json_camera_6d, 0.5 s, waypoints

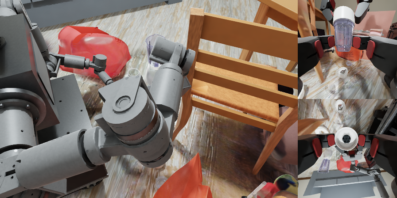R -5 64 986, -24 37 90, -90 26 -35, 59. L -38 93 1056, 57 58 -58, -82 45 -36, 39. Camera 1179, 0 -65 -76
{"right": {"position": [-0.005, 0.064, 0.986], "rotation": [0.364, 0.892, -0.269, -0.900, 0.261, -0.350], "gripper": 0.059}, "left": {"position": [-0.038, 0.093, 1.056], "rotation": [-0.048, -0.679, -0.733, -0.818, 0.448, -0.361], "gripper": 0.039}}

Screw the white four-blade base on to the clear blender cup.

{"right": {"position": [-0.005, 0.064, 0.985], "rotation": [0.368, 0.890, -0.268, -0.898, 0.266, -0.352], "gripper": 0.048}, "left": {"position": [-0.035, 0.089, 1.060], "rotation": [-0.048, -0.679, -0.733, -0.818, 0.448, -0.361], "gripper": 0.071}}
